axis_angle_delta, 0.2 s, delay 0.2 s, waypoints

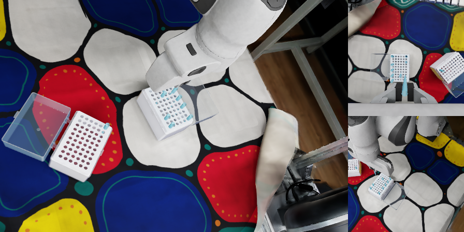R 502 20 185, -1 0 -100, 13 -99 0, 8. Camera 731 -380 761, -23 50 -83, 39 83 40

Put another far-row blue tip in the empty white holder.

position: -0.3 -3.6 0.0; rotation: -0.53 -0.79 0.30 0.4; gripper: 0.2
